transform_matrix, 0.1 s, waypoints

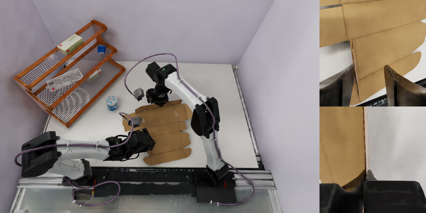R 342 -39 120, -7 24 -97, 97 22 -1, 2. L 156 10 71, 64 -43 -64, -2 -84 54, 44. Camera -184 1 969, 52 -4 -85, 0 -100 5
right matrix: -0.215 0.974 -0.066 0.342 0.946 0.224 0.235 -0.039 0.244 -0.012 -0.970 0.120; gripper: 0.002
left matrix: 0.767 -0.018 0.641 0.156 0.336 -0.840 -0.426 0.010 0.546 0.542 -0.639 0.071; gripper: 0.044

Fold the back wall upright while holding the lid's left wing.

right matrix: -0.209 0.976 -0.065 0.342 0.948 0.218 0.233 -0.039 0.242 -0.012 -0.970 0.120; gripper: 0.000
left matrix: 0.768 0.069 0.637 0.155 0.292 -0.923 -0.251 0.020 0.571 0.379 -0.729 0.057; gripper: 0.032
